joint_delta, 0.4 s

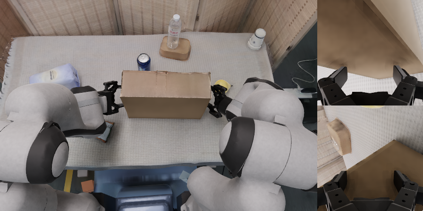R joints -52 2 33 -154 108 136 -83, 465 -298 125, 69 46 -56, -65 6 -75, 70. L joints -12 4 2 -150 -112 144 152, 470 90 124, 45 -64 -62, -80 1 -59, 70. Camera -17 -47 1121, 40 -2 -92, -2 -100 2

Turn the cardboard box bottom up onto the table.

R534405523502338499748501 L472446470510678542221501
